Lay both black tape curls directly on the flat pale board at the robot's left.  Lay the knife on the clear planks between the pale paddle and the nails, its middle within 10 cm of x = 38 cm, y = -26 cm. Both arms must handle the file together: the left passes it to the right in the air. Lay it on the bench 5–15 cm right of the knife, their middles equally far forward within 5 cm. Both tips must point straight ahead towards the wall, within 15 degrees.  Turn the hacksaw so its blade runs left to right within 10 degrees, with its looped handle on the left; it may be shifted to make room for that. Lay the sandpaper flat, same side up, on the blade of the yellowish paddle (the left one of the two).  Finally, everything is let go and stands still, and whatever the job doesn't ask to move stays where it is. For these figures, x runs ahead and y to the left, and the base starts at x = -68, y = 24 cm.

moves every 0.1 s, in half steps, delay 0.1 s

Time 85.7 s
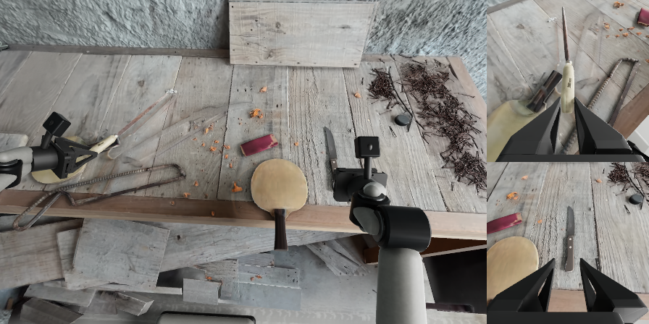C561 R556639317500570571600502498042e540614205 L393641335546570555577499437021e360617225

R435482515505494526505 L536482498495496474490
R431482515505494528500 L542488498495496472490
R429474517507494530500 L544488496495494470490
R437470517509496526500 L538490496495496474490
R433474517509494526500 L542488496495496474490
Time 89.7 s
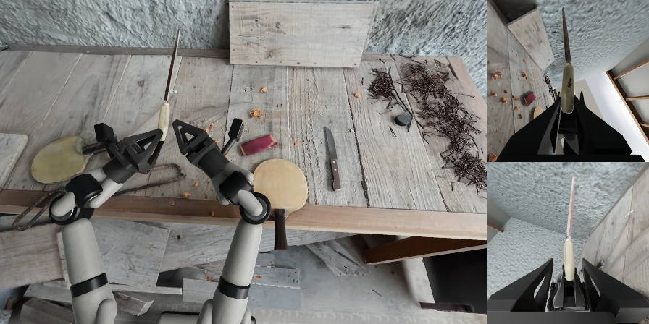C561 R458611334432477570503594534047e482641223 L449613331573477564500406466021e422641223

R496496502 L506496500e492504496
R496494502 L504498500e492504496
R496494504 L504502498
R498492504 L502504500
R498494502
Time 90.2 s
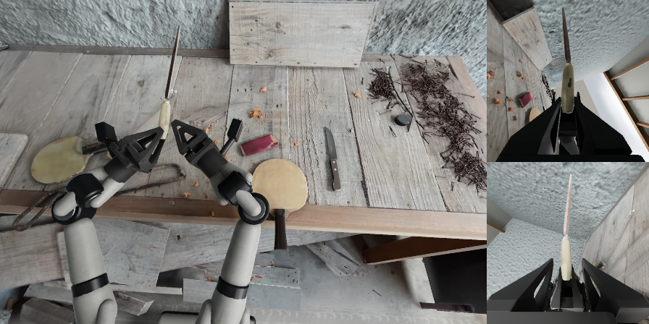C561 R457611334432476570502594534047e482641223 L450612331573475564498406466021e422641223

R498494502
R498494500
hold
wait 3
R487492515
R477488525
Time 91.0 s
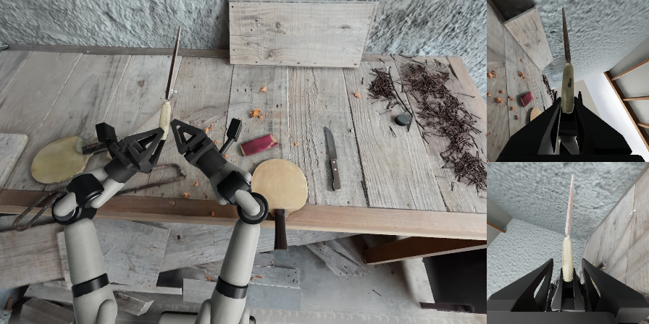C561 R457611335433476570502594534047e482641223 L450612331573476564498406466021e422641223

R475486523
R481480519
R485488517
R485490515
R487488513
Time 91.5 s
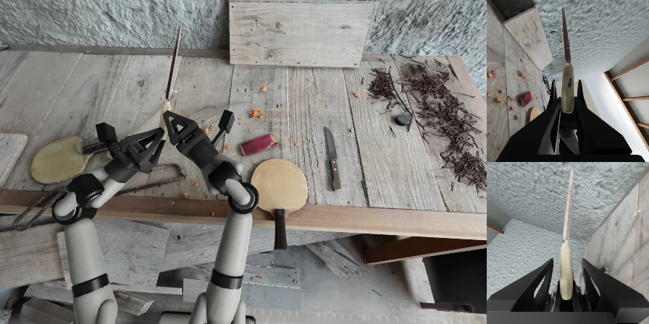C561 R452609340433476570502594534047e481637226 L451612331573476564498406466021e422641223

R489488513
R491488510
R490490508
R489490511
R490492506502500500461
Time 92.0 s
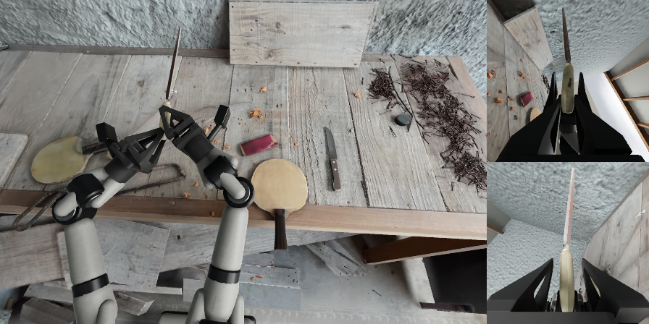C561 R450608342433476570502594534047e480635228 L451612331573476564498406466021e422641223

R496492502502500500461
R500494500500500500474
R502496500500500500489
R502496500500500500489
R502496500500500500489
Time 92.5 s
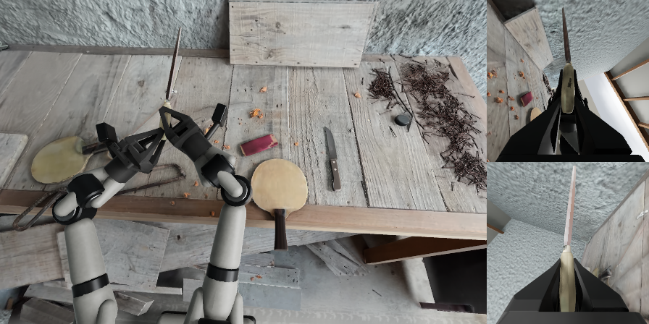C561 R449608343433476570502594534020e480635229 L451612331573476564498406467021e422641223

R500496500
R500496500
R500496500
R500494500
R500494500
R498496500
R498496500
R500496500
R500496500
R500496500
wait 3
L500500500500500500523
L500500500500500500523
L500498500500500500518
hold
hold
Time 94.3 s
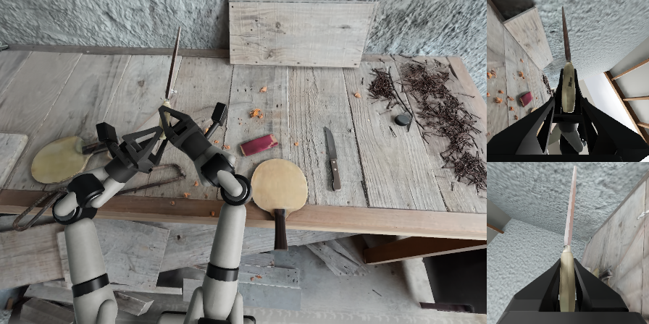C561 R449607343433476570502594535020e480635229 L451612331573476564498406466042e422641223

hold
hold
R527502489 L475508483502502504540
R555504479500500498490 L452516466504502508540
R577504472500502494490 L436520459504502510527
R553512483498502494490 L463520474502502506507
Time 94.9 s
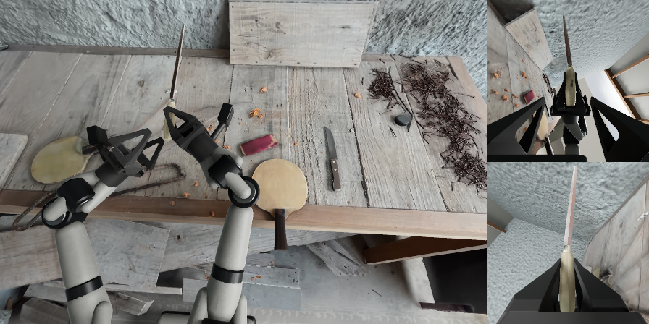C561 R454606340432475569502594535020e482635228 L445613327575477562501407464079e419643222

R547518486495502488490 L475516487505506512500
R555520485495502480490 L477512489509510518500
R575522484495504476490 L468518492511510523500e412504504
R554510493497502484490 L478514497507506516500e432502501
R546506492499502484490 L478516497505508518500
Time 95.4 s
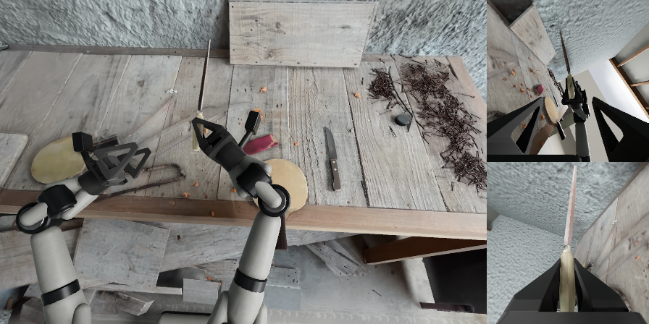C561 R469612337432487572514594531020e490636226 L438618323581482556510410458082e407646221

R556508489499502478490 L478510495509510520500
R571518487497502472490 L468514496511510523500
R554510493497504482490 L480516499505506516500
R548510494497504482490e524488501 L482516499505506518500e440486499
R558518491495502476490 L478514495509510520500e428478499
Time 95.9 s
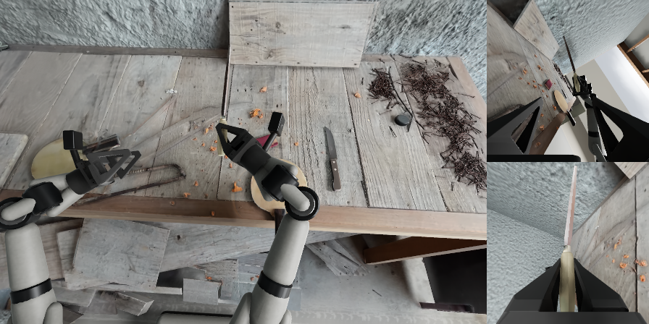C561 R481615335432499573529591529020e499635225 L433621322587490549518415451082e392644221

R578520488495504472490 L464518496511510525500
R556506493499504482490 L472514501507504518500
R548510494499502484490 L480512499507504516500
R558516491497502478490 L476514497509508518500
R576520488495504472490 L466520498511510523500
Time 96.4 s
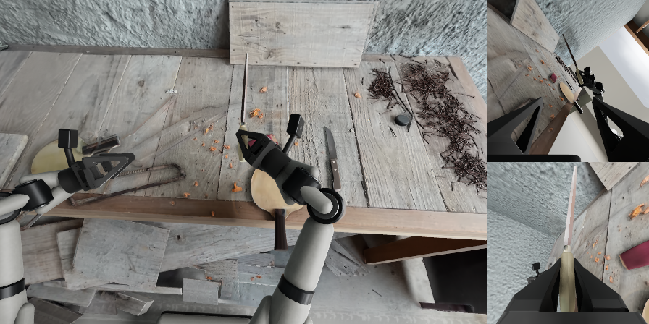C561 R494619333435513575545586525020e507632224 L428624320591499541525422443082e379640221

R550508492497502482490 L474512501507504518500
R550508492497502484490 L478510499507504518500
R560514489497502478490 L476514497509508520500
R580520488495504472490e567466475 L466516498513510523500
R552510491497502482490e549474480 L474510501509504516500
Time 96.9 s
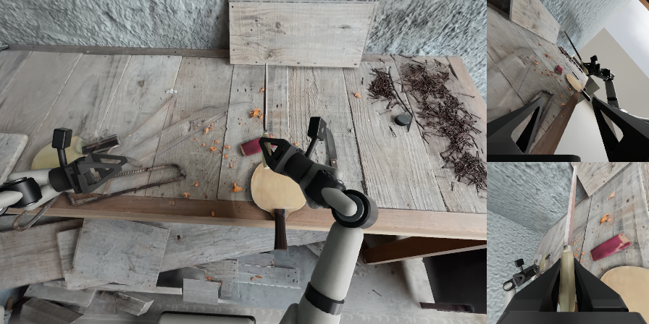C561 R508624331440527575560577520020e517628221 L423628319593511535532431435082e368633221

R550504494499502484490 L476512499507506516500
R558506491499502480490 L474514497509508520500
R580514490497506472490 L464516498511510525500
R556506495499506482490 L474508501509504516500
R554504495499504482490 L478510499507506516500
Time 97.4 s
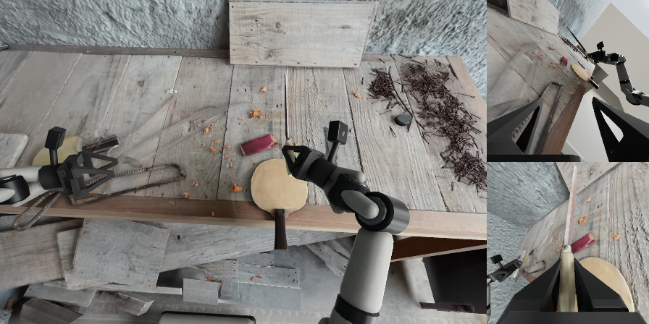C561 R522629328448540576573567516020e527622216 L417631318593522529537442427082e360626220

R558510493497502478490 L474514497509508520500
R582512490497504472490 L464518496511510525500
R558502493499504482490 L474506501509504516500
R556500493499504482490 L476508499507506516500
R560510493499502478490 L474514497509508520500
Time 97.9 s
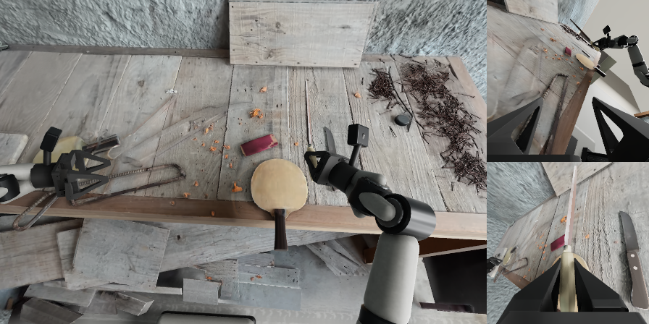C561 R535632326456550575583555512019e534616213 L412634317591533525539452421082e355620219

R582514490499504472490 L464516496511510523500
R558504493499504482490 L476506499509506514500
R554500493499504484490 L478508499509506516500
R560506493497502478490 L474516497511508519500
R581512488497504472490 L466516496511510523500
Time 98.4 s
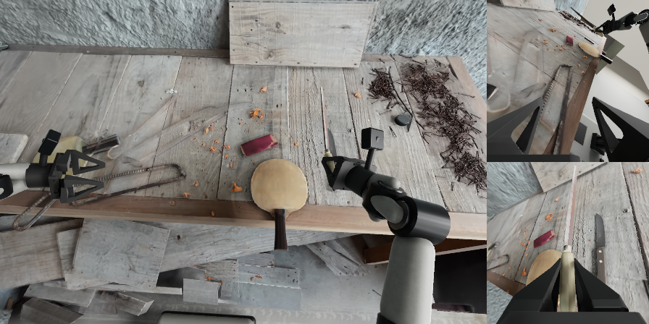C561 R548637324467558575591541509019e538612210 L407638316587544521539464415082e352616218

R558502491499504482490 L476508497507506516500
R552500493499502482490 L478506497507506516500
R562506493497502478490 L474512497511510519500
R581512488497504472490 L468514496513512523500
R556500491499502482490 L480506497507506514500
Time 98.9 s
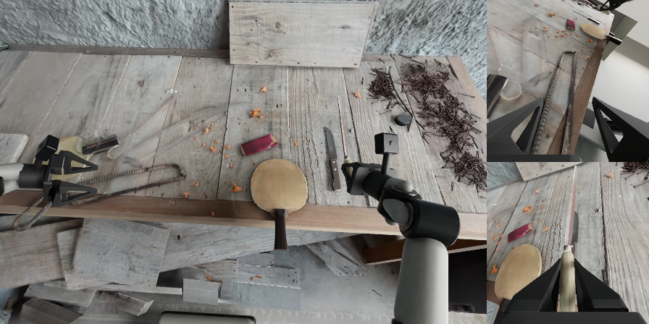C561 R562642322480565573597525505019e540607209 L400642315581556519537477410082e349612217

R552498493499502482490 L480508497507506516500
R560506493497502478490 L476512495511510519500
R579514486497504474490 L468512496513512523500
R554504489497502482490 L480506497507508516500
R540510494499500486490 L476514493509510520500
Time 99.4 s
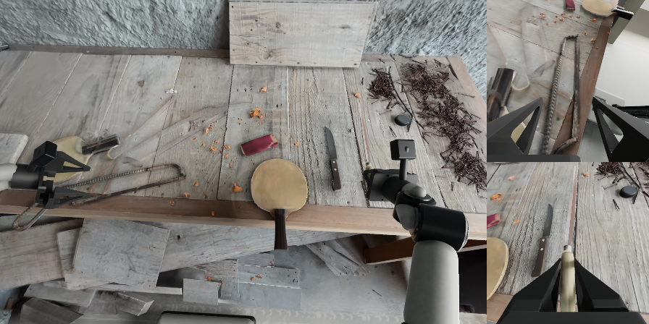C561 R577646319493570571600508501019e541604209 L394645314573566518533489406082e347609215

R540522498499500484490 L464518494515514527500
R536542494499502488490 L468514494511510521500
R510552497 L488508495502504508500
R496538502 L502504496
R498528498
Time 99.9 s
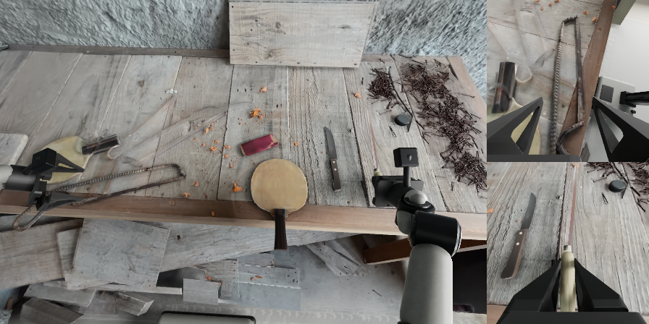C561 R583653319500570571600500500019e540605210 L389647313565573519527500404082e345606214

R504514496498498498524
R506506496498498498524
R502500500500498500519
hold
hold
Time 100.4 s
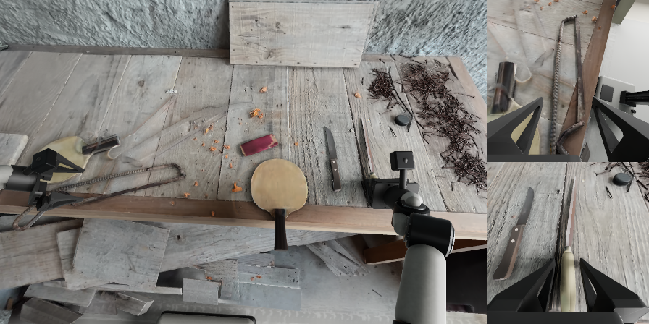C561 R583656319499570571600501500041e539606211 L389647313565574518527500404082e345606214

hold
hold
R502470496
R502448494
R502440494
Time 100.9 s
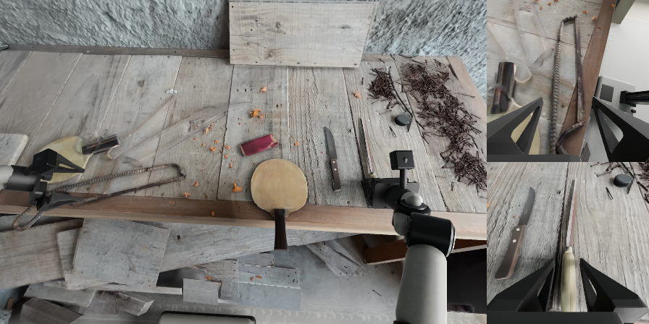C561 R583654318499571571600500502042e540605211 L389647313565574518527500404082e345606214

R506464494
R504470496
R502470496
R502464498
R504466498
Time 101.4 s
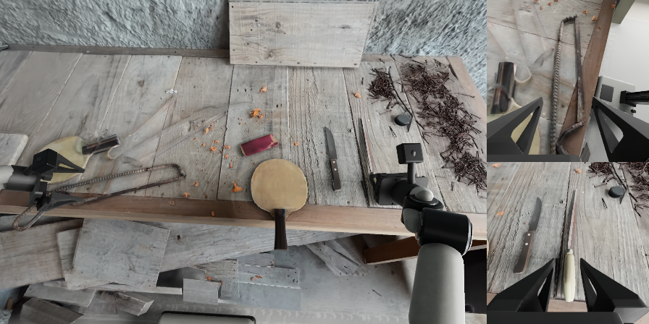C561 R583646318498571570600500502042e542602209 L389647313565574518527501404082e345606214

R502472498
R502476496
R502478496
R502474498
R502476498
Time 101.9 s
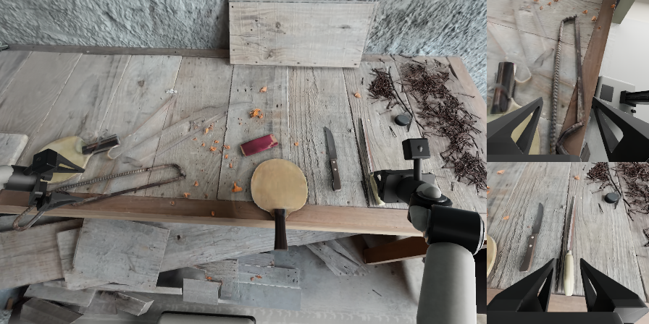C561 R583641317499571570600500502042e542600208 L389647313565574518527500404082e345606214

R502482498
R502490498
R500494498
R500494498
R500494498
R500494498
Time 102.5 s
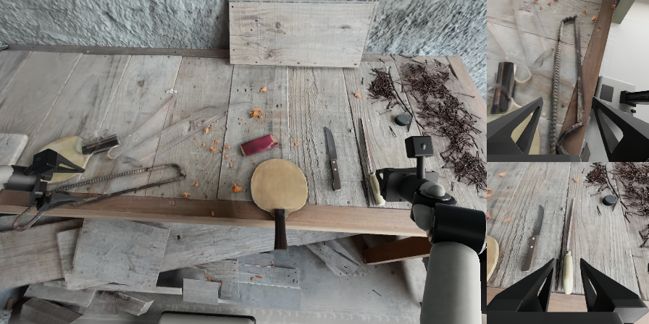C561 R583640317499571571600500502042e543599208 L389647313565574518527500404082e345606214

R502494498
R500494500
R500496500
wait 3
L504504502
L506508502
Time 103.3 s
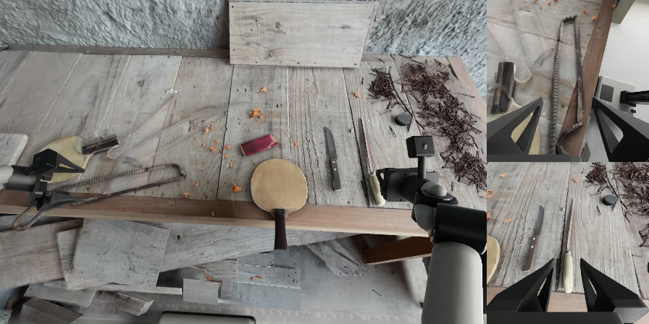C561 R583639317499571571600500501042e543599208 L389647313565574518527501404082e345607214

L504510502
L504510504
L506512504
L504512506
L502512506
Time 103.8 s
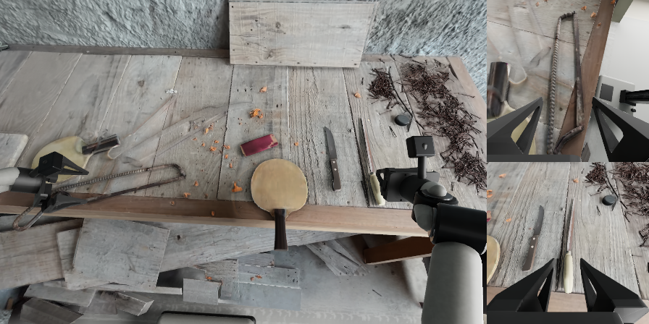C561 R583639317499571571600500501042e543599208 L391650312565574517525500403082e346608214

L502512506
L502512506
L500512506
L498514506
L498512506
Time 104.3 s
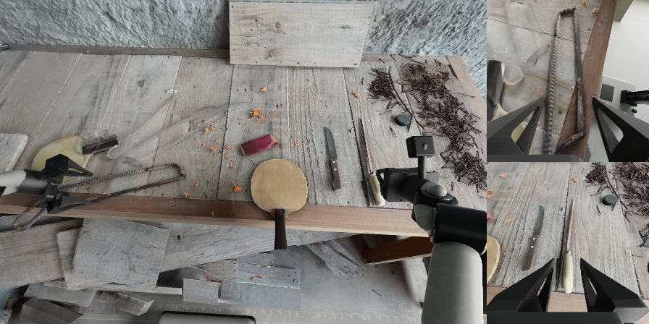C561 R583639317499571571600500501042e543599208 L392653313565574517525500403082e347609214

L500514504
L498514504
L498514504
L498514504
L498514504
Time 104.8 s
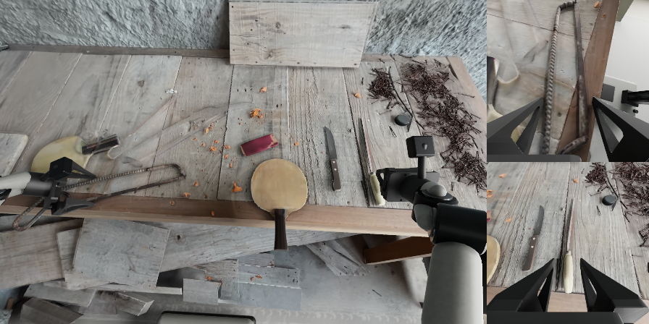C561 R583639317499571571600500501042e543599208 L392656313565574517526500403082e347611214

L498512504
L496518504
L500500500500500500500
L500500500
hold
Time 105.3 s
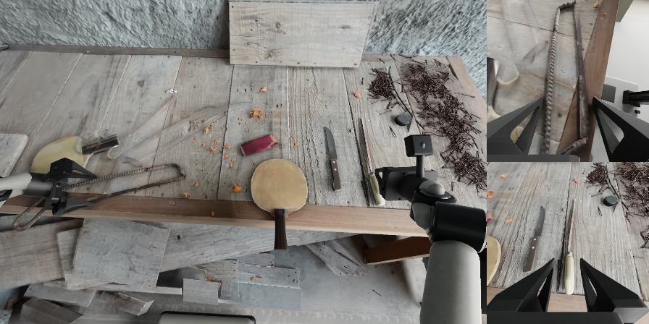C561 R583639318499571571600500502042e543599208 L392656313566573518525501403083e347611214

hold
L498502500500500500468
L498502500500500500468
L498502502500498500481
L498502500500498500485
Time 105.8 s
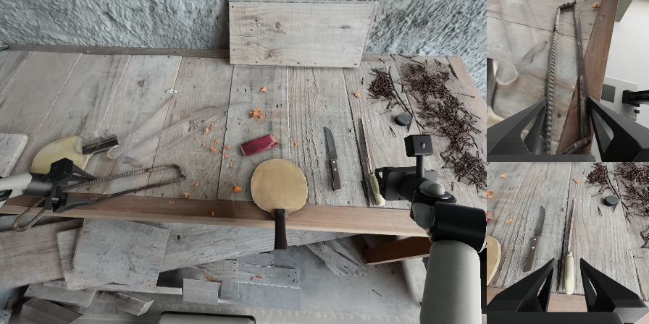C561 R583639318499571571600500502042e543599208 L392656313566573517525501403067e347611214

L498502500500498500485
L498500502500500500485
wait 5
L498478500
L498456500
L522448509500508500490
L545444518502516500490
L565450529506522498490
L580460532506526496490
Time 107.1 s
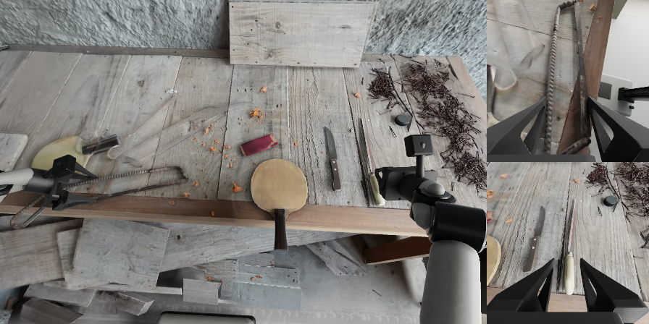C561 R583639318499571571600500502042e543599208 L396653313565575512520498402067e349609217

L555470524504518496490
L555470524504518496490
L561468525506522498490
L555468523506518498490
L553472518504516496490
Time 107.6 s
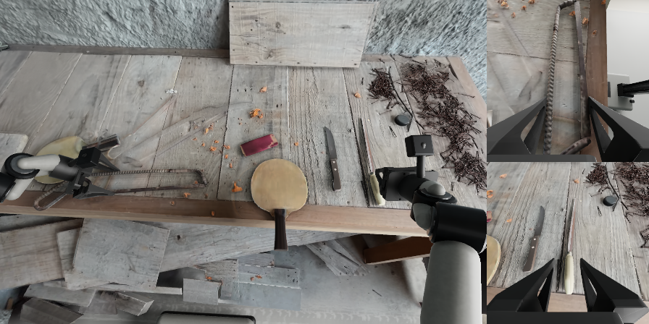C561 R583639318499571571600500502042e543599208 L409653318566575502505498400067e358610227

L541482520504514498490e529478531
L539486518504512498490e529476529
L531476515504510496490
L519476515506504496490
L508486510506502498490
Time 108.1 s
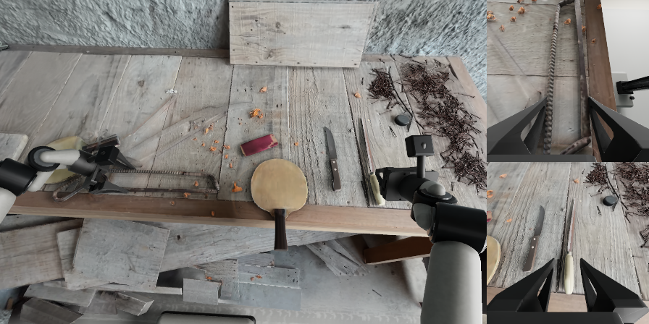C561 R583639317499571571600500502042e543599208 L416655320566575496496498400067e364608232

L506492508
L508494508e504486506
L508494508e504482508
L506496506
L502500504
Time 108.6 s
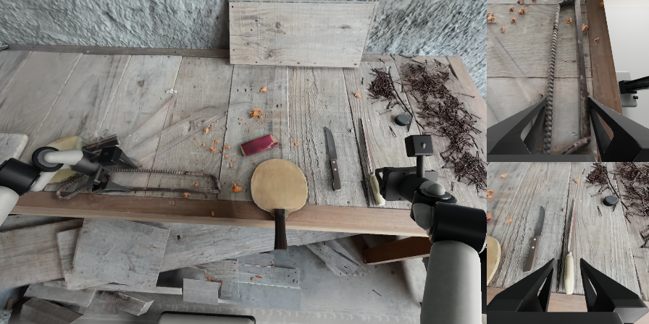C561 R583639318499571571600500502042e543599208 L417656321566575497495500400067e365607233

hold
L502496502500500498517
L502496502500500498517
L502496502500500498514
L502496500
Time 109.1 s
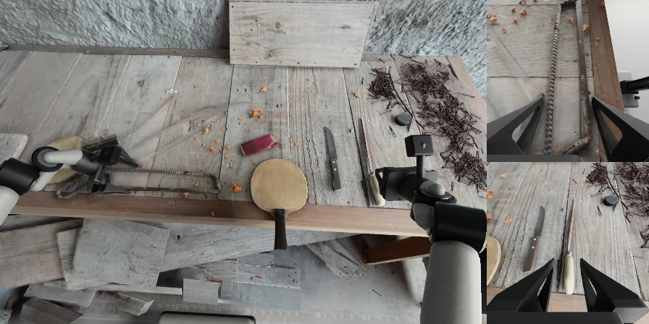C561 R583639318499571571600500502042e543599208 L417656321566575497495501400082e365607233

L502496500
L502496500
L502496500
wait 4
L502456500
L502414500
L525402517502492496480
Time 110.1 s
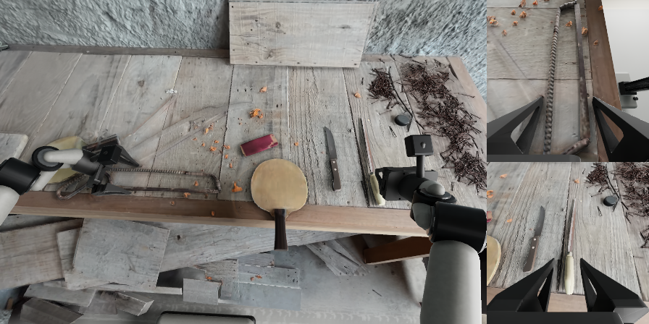C561 R583639318499571571600500502042e543599208 L418654320567574496494499400083e366607234

L536412538506480492480
L556454545505474488490
L570484543503476488500
L560492533504480490500
L554494534504478490500
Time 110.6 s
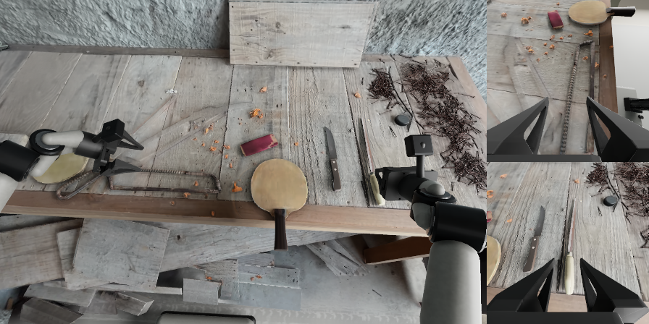C561 R583639318499571571600500502042e543599208 L429640329572569509511502401063e369604237

L556494539503474488500
L552492536502480490500
L556494533502480490500
L550494540504476490500
L550490536504478490500
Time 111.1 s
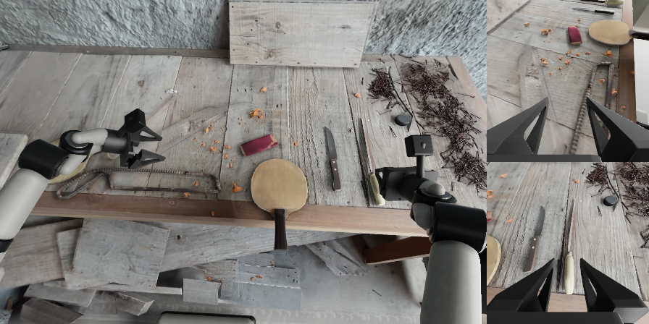C561 R583639318499571571600500502042e543599208 L441640338574563524530502405063e377607240

L529496519502488494500
L519496517502490496500
L517496521502488496500
L521498521500488496500
L521496515502490498500
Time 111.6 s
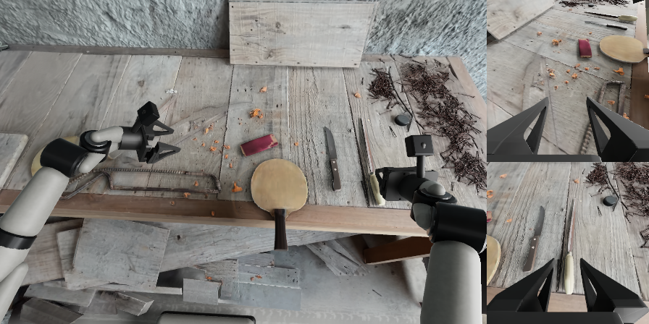C561 R583639318499571571600500502042e543599208 L450640343575558533540501408063e384610242

L511494516502490498500
L507494514502492498500
L507496512502492500500
L507498512500492500500
L509498514500492500500
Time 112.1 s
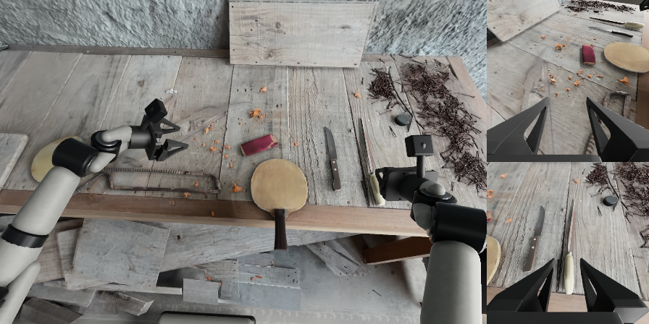C561 R583639318499571571600500502042e543599208 L454640345574556537545501411063e388610243

L502496510
L498494506
L494494506
L494494506
L494494504
L492494504
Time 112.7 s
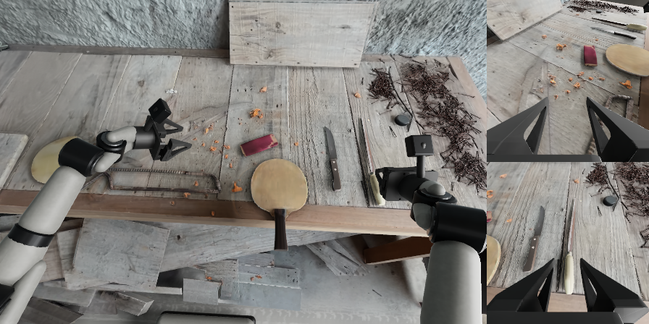C561 R583639318499571571600500502042e543599208 L455641346574556539547499412063e390611243

L494496504
L496494504
L498496502
L498496500
hold
hold
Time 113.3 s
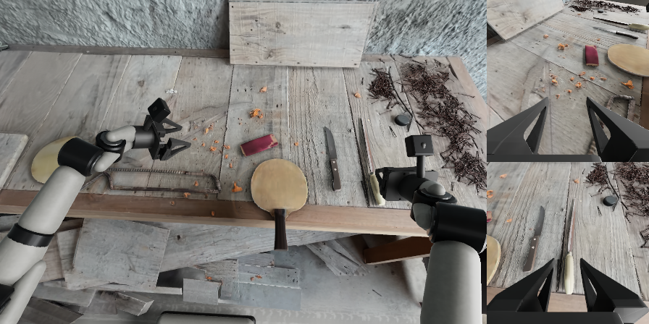C561 R583639318499571571600500502042e543599208 L455640347573556539547500412063e390611243

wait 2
B501494500
B502490500
B502485500
B502482500
B502481500
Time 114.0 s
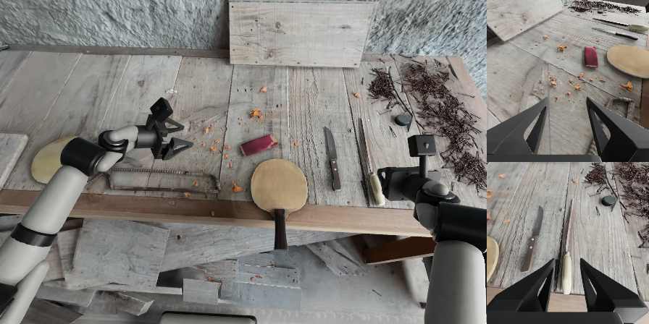C561 R585639318499571571600500502042e545599208 L457640347573556539547500412063e392611243

B502480500
B502480500
B502480500
B503480500
B503481500
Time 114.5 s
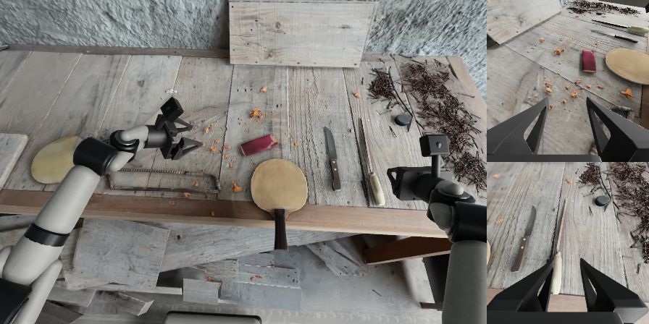C561 R591639318499571571600500502042e551599208 L463640347573556539547500412063e398611243

B503481500
B502481500
B502481500
B502481501
B502480501
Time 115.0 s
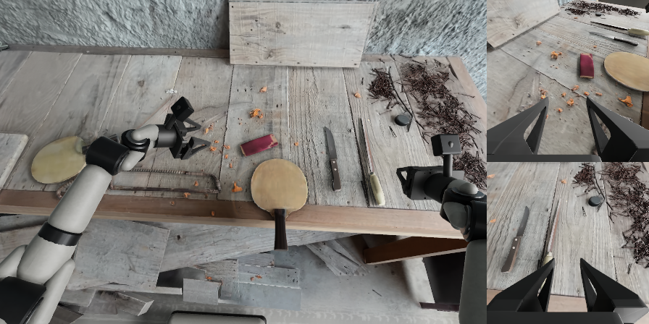C561 R597639318499571571600500502042e557599209 L469640347573556539547500412063e404611244

B502480500
B502480500
B502480500
B503481500
B503481500
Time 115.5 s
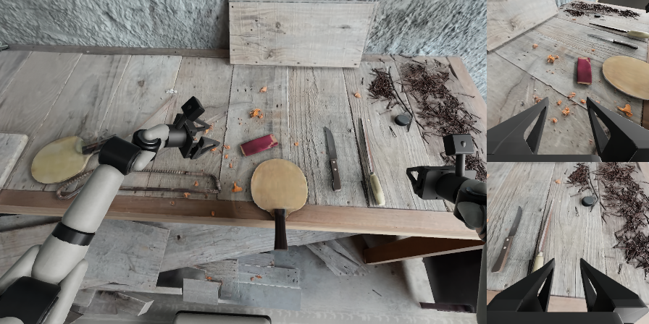C561 R603639318499571571600500502042e563599209 L475640347573556540547500412063e410611244

B503481500
B502481500
B502481500
B502481500
B502480500
